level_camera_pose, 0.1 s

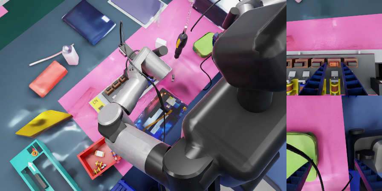R 380 1088 589, 0 100 0, 62 0 -78, 96. L -56 1046 489, -31 89 33, 72 0 69, 33. Camera 1150, 0 94 33, 100 0 0
R595772397500600500562500422096 L486762372469589533572500569033

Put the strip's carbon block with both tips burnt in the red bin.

L486764372469589533572500569031
